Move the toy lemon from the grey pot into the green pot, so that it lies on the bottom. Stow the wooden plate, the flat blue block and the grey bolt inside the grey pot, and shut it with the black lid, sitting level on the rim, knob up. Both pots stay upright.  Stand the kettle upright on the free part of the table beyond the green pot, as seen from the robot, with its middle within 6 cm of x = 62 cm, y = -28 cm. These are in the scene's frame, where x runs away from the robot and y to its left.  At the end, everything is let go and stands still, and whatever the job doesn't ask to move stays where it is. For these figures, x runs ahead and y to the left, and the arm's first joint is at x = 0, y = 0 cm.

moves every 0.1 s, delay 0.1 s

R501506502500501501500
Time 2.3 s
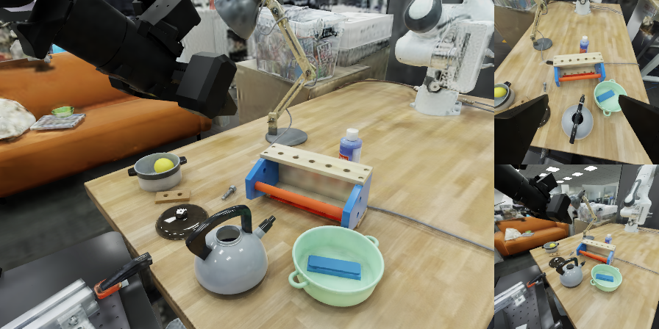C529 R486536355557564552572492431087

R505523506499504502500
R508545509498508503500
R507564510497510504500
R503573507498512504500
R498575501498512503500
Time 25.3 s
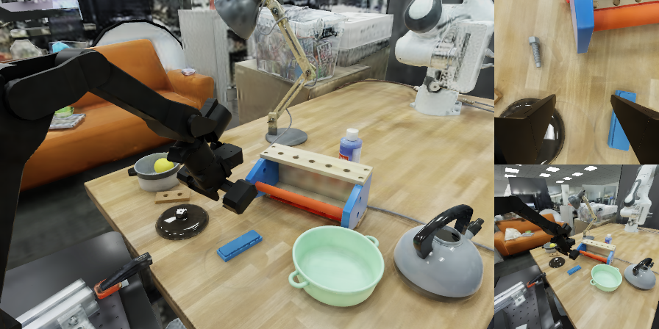C529 R481606397530591527578493437068

R461486565503483497500
R455486563504483497500
R450487560504483497500
R446488554504483497500
R445489546503484497500
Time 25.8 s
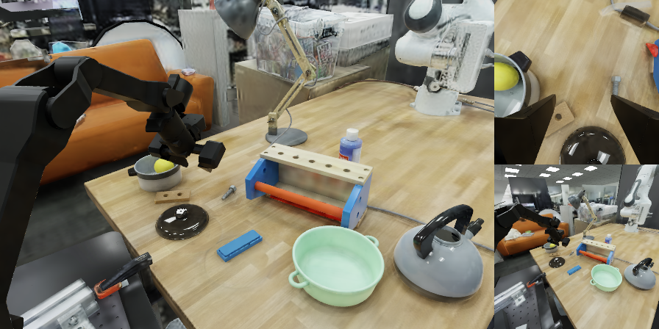C529 R458600428525588541592491462068

R447491539503486497500
R451492531503488498500
R458493523502490499500
R470496516502493499500
R482498509501495499500
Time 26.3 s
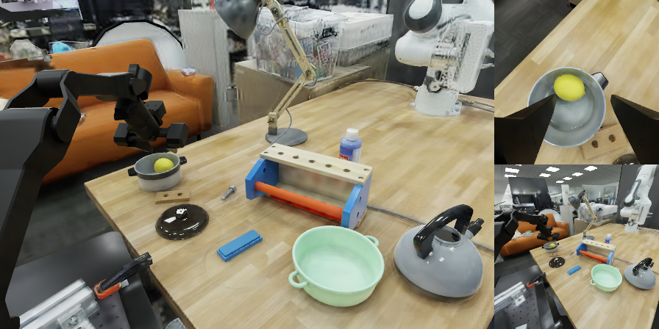C529 R435596442518585549598490481068

R493500503
hold
hold
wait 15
R501518507
R502550518
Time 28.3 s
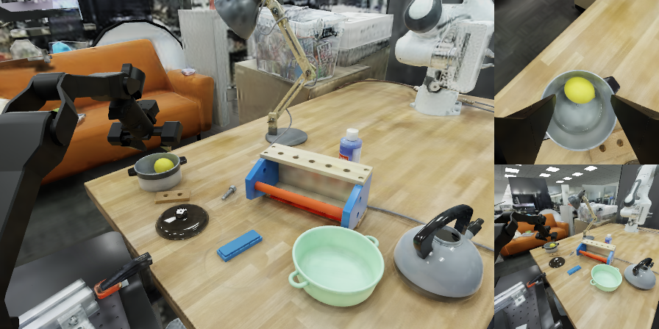C529 R434598444518584550598489483068

R503562519
R502537510
R501508503
R501496502
hold
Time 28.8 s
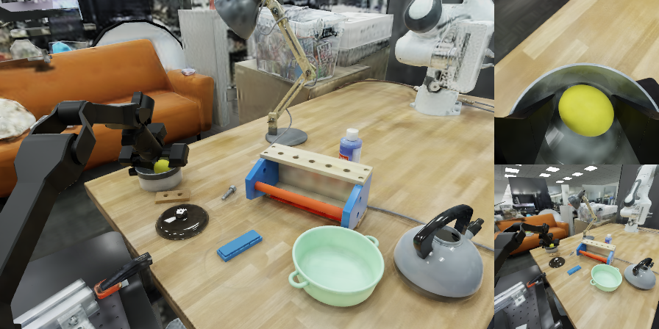C529 R435614448518585550598489483068

hold
hold
hold
hold
hold
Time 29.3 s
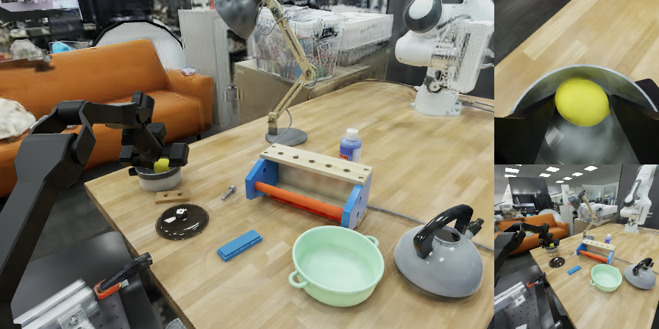C529 R435614448518585550598489483068

R500500500500501500495
R500499500500501500495
R500500500500500500491
R500500500500500500491
R499500500500500500491
R500499500500500500491
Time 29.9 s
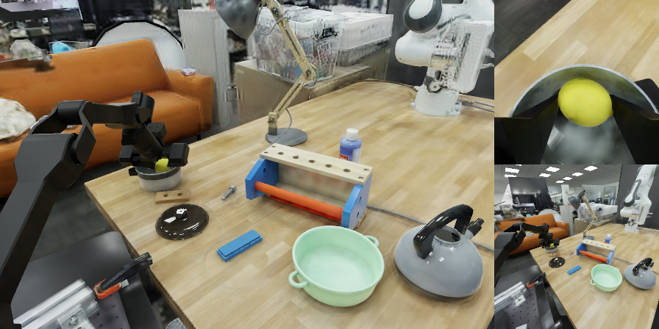C529 R435614448518585550598489483058

R500499500500500500491
R500500501500500500495
R500501500500500500495
R500495497500500500495
R499489496500500500506
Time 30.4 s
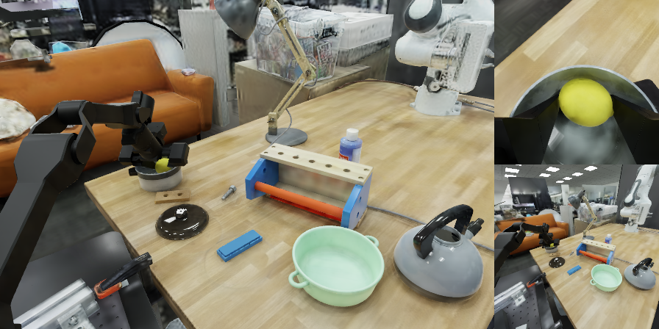C529 R435614448518585550598489483057

R499487494
R498486494
R498486494
R499490495
R498490496
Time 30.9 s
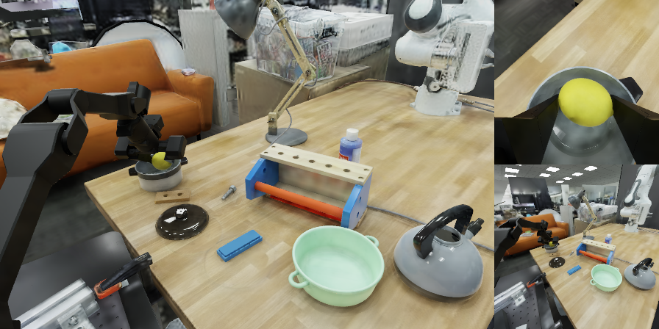C529 R434606446518584550598489483057

R499489494
R498487494
R499486494
R498487494
R499491495
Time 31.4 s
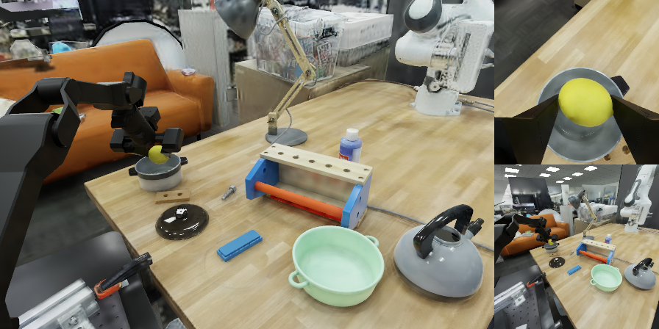C529 R434600443518584550598489483057

R500495498
hold
hold
hold
hold
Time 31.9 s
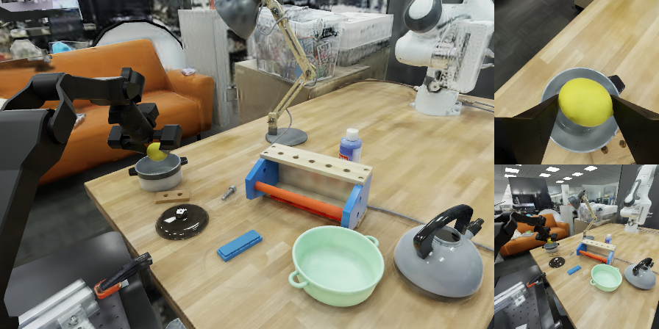C529 R433598443518585550598489483057

R507499498499502500500
R526495491498506501500
R552490479496512502500
R577484465494518504500
R592479450493523505500
R599475435492526506500
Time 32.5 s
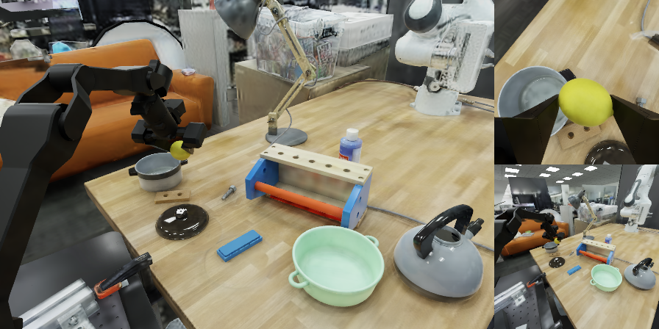C529 R461592430525589539592491461057

R599474418491530508500
R593471405491532509500
R581470395492533510500
R566470390493532510500
R549471391494531510500
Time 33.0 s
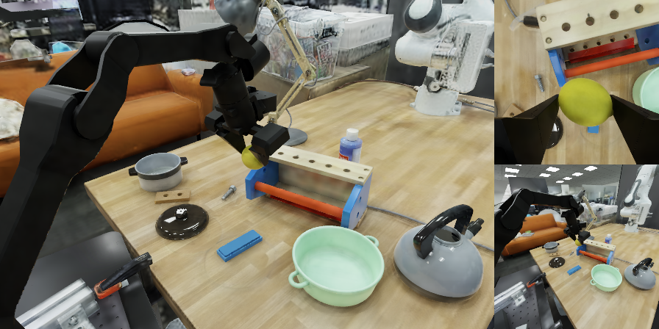C529 R505577383525596511559494419057

R533473398495529510500
R520476408496526509500
R509480425497521507500
R503485445498516505500
R499491468499509504500
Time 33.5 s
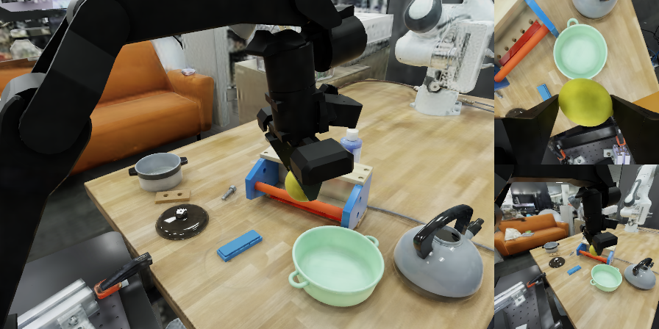C529 R516565341513599496522493403057

R498497487500504502500
R500499498
hold
hold
hold
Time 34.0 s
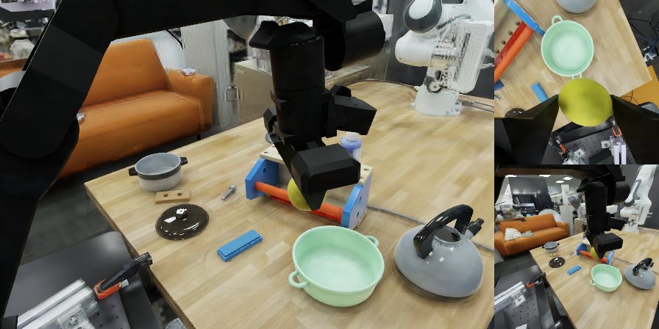C529 R515564338511599496519494402057

hold
R506510503
R521535513500503500500
R535567522500506501500
R540592526500508501500
R535601524500509501500
R524590518501508501500
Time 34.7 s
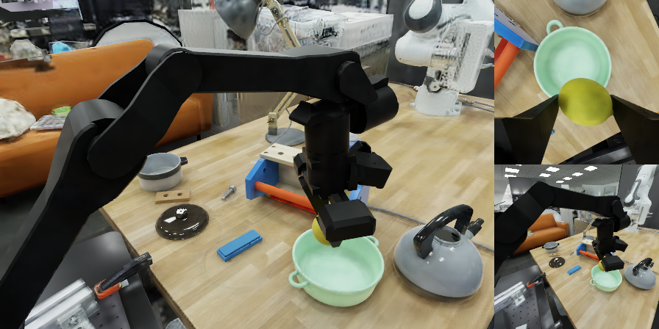C529 R529598348509599495509494401057

R514559510501505500500
R505525504
R502504502
hold
hold
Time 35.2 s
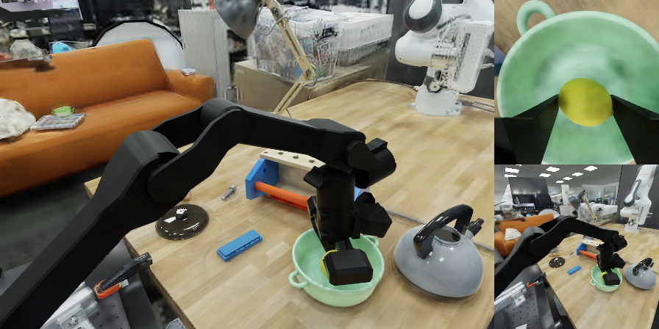C529 R532614350509599495505494400057

hold
R500502500
R500503500
R500503500500500500514
R500501500500500500514
R500501500500500500509
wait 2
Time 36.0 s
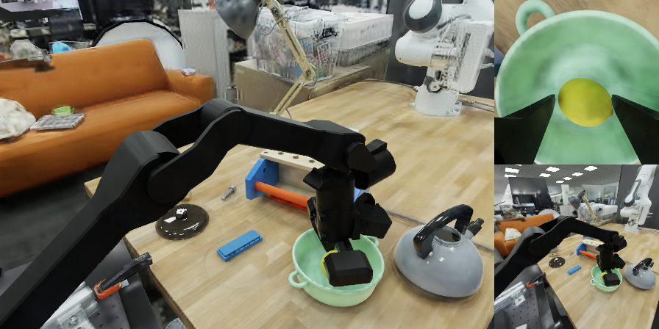C529 R533614350509599495504495400069

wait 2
R499494499
R499488499
R500484501
R500484501
R500484500
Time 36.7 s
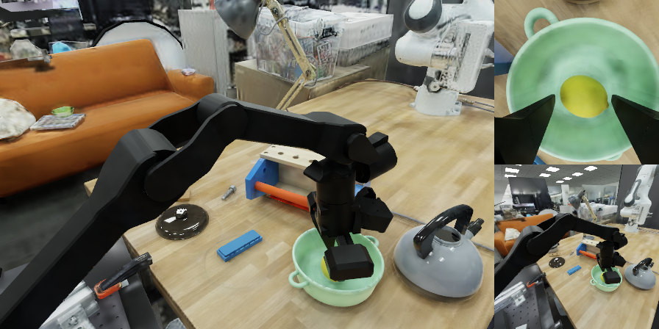C529 R532610350509599495505494400069

R500488500
R500488500500500500495
R500486500500500500495
R501488500500500500491
R500495500500500500491
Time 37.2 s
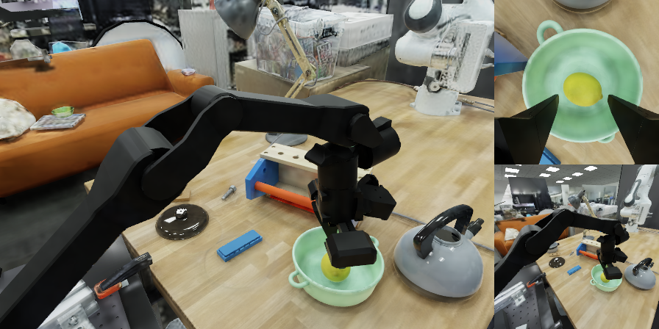C529 R532603350509599495505494400063

R500499501500500500491
R500501500500500500496
R500499500500500499491
hold
hold
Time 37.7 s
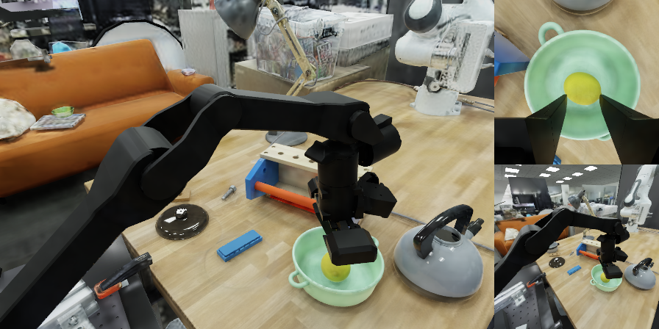C529 R532603350509599495504494400046

hold
hold
hold
R498500502500498500500
R492499509500495499500
R482498519500491497500
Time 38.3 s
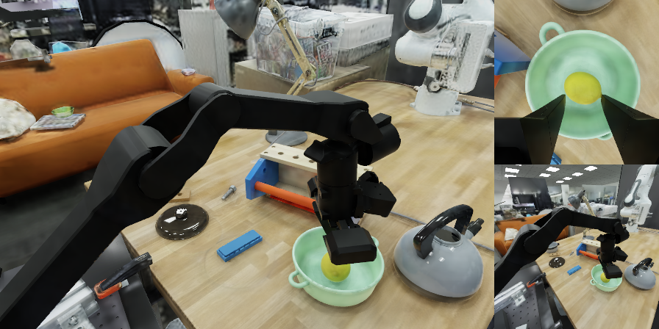C529 R531603351509599495507494400044

R472497527501487496500
R464498531501483495500
R457499531501481495500
R451500529501480494500
R448501524502480494500
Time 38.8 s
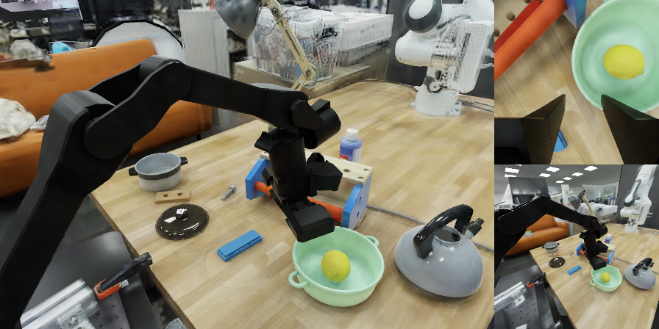C529 R513602365518598501534495406044

R448502518502480494500
R452503513502482494500
R458503508501485495500
R468502505501489496500
R480502502501493498500
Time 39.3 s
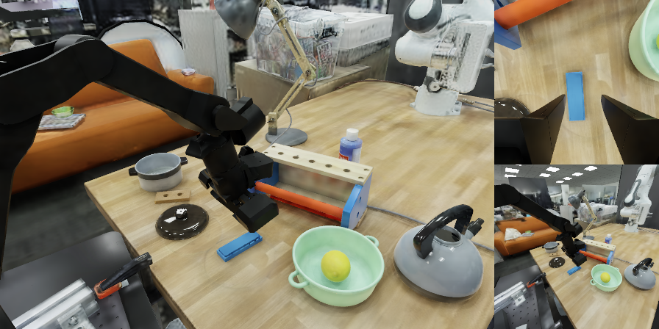C529 R491603371525596511559493419044

R492501500500497499500
hold
hold
hold
hold
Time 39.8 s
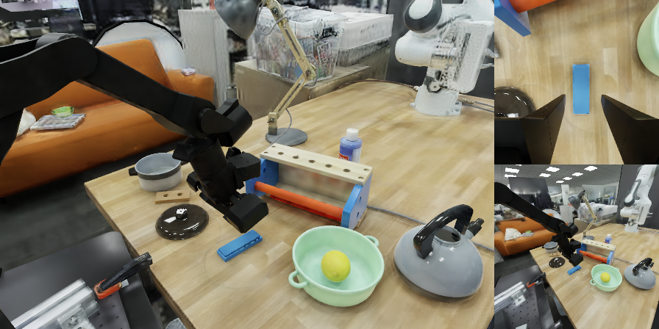C529 R489603371526596512561493421044

R501506501
R503511502
R503516502
R503516501
R502513501
R502513502500499501500
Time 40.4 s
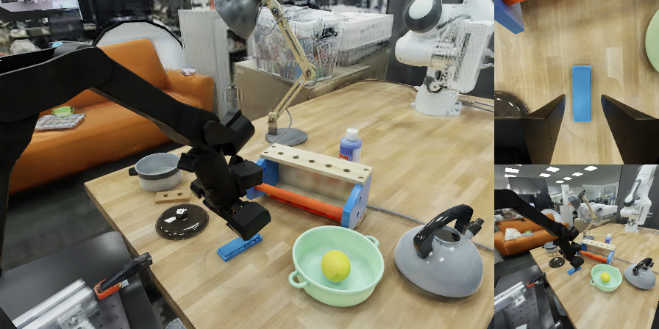C529 R490609372526596512561493421044

R503515502
R503515502
R503514502
R502513502
R502512502
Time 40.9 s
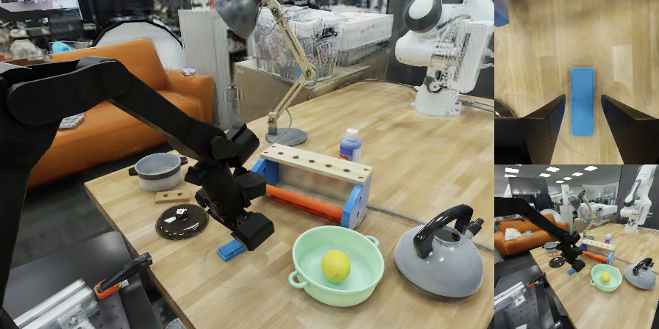C529 R491616373525596512561493421044

R502511501
R501507501
R500503500
R499501500499500501495
R500501500499500501495
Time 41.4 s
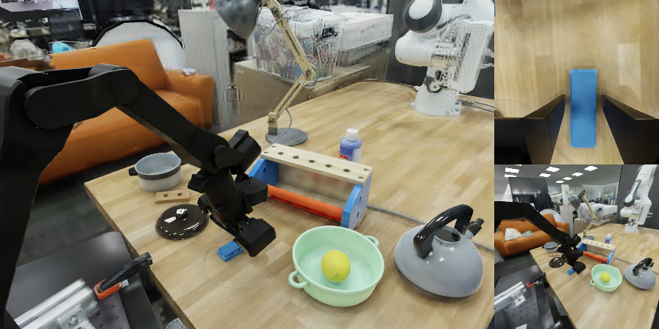C529 R492618373525596512561493421042

R500501500500500500491
R500500500500500500491
R500501499500500500491
R500499501500500500491
R500500500500500500495
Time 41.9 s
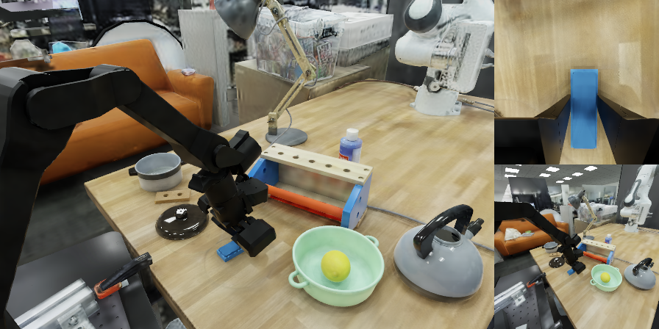C529 R492619373525596511561493421030

R500500500500500500491
R500500499500500500495
R500500500500500500495
R499494499500500500495
R499488499500500500505
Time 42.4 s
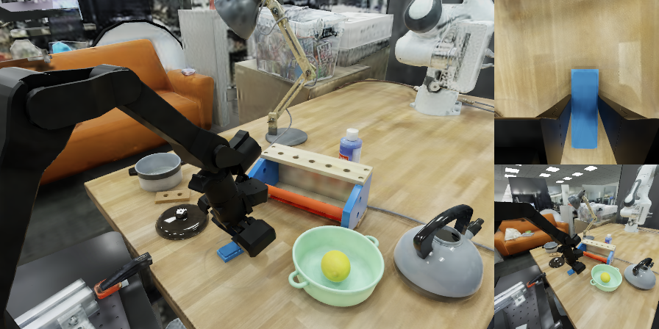C529 R492618373525596511561493421028

R498485498
R498485498
R498485499
R498486499
R498486499
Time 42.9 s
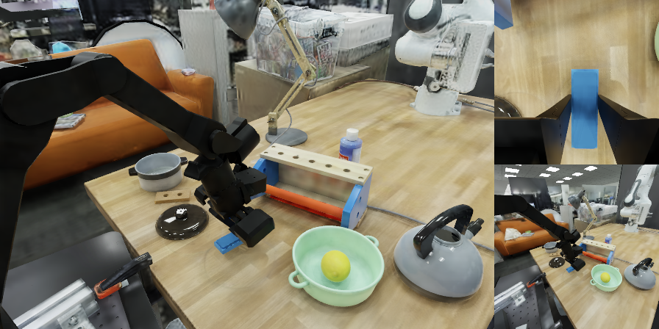C529 R491611372525596511562493421028

R498485499
R498484499
R499484499
R498485499
R498486499
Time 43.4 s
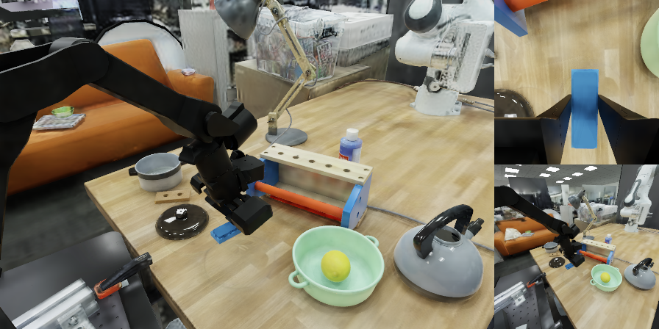C529 R490603372525596511562493422028

R498486499
R498485499
R498485499
R499485498
R498485499
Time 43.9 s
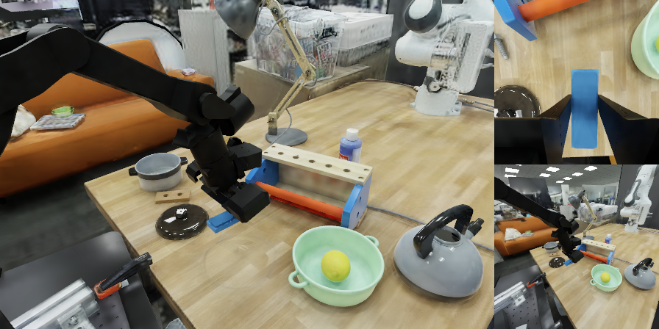C529 R489596371525596511562493422028

R498485499
R499491500
R500497500
hold
hold
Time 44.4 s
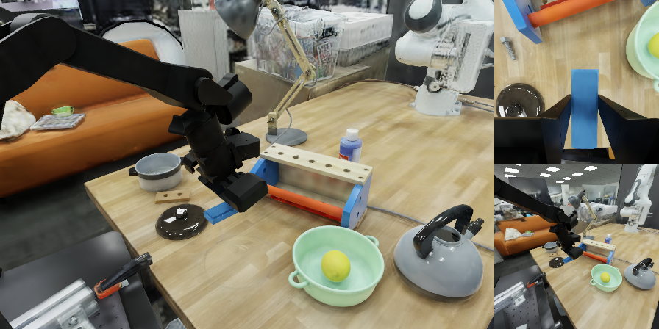C529 R488592371525596511562493422028

R499500506500498500500
R496499522501494499500
R490497546504488497500
R480497566505482496500
R469498579506477496500
R456498588507474495500
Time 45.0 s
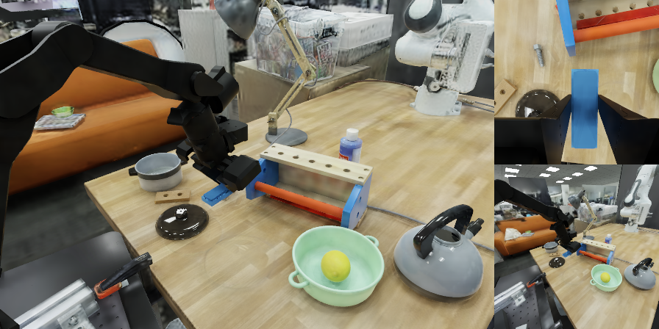C529 R481592395525594523578494437028

R444501589508473495500
R433502586508473495500
R426504577508473496500
R424505564508476497500
R430506549506479497500
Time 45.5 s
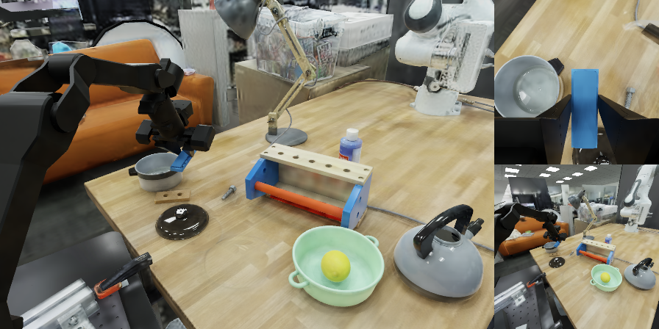C529 R448594434515588545597494479028

R445505534505485498500
R467502519503491499500
R488500507502496499500
R498500502
hold
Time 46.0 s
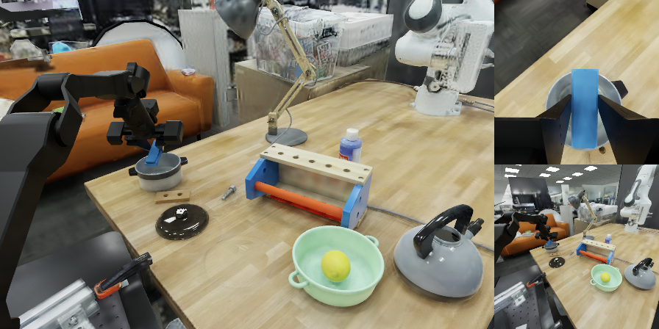C529 R432596444510585551599493493028

hold
hold
R500518502497500500500
R500555503493500501500
R501565501492500501500
R501540499495500500500
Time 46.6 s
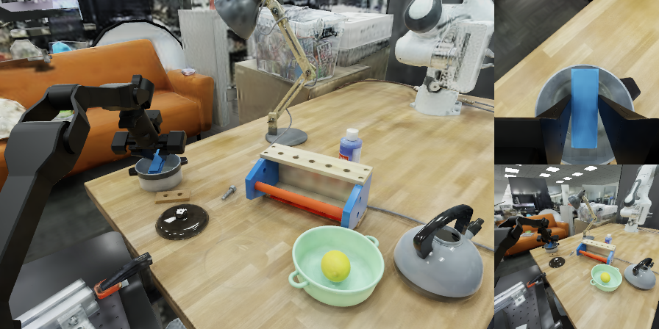C529 R432613443509589544600493493028

R500508500
R500497501
hold
hold
hold
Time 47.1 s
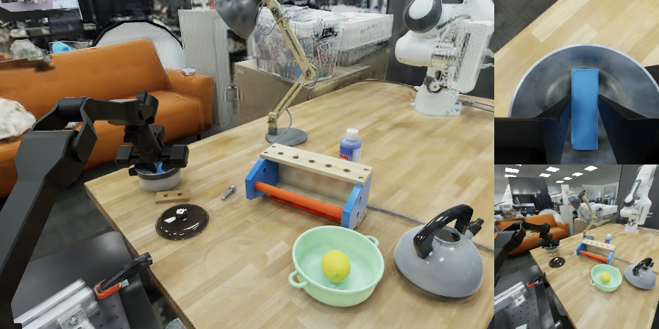C529 R433615443509589544600493493029

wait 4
R500501501
R500501500500500500514
R499501500500500500513
R500500500500500500508
hold
hold
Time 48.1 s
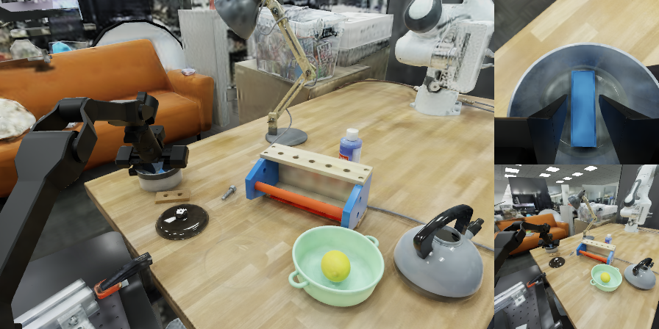C529 R433615444509589544600493493040

hold
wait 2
R500494500
R501488499501500500500
R500484499
R500484499502500500500
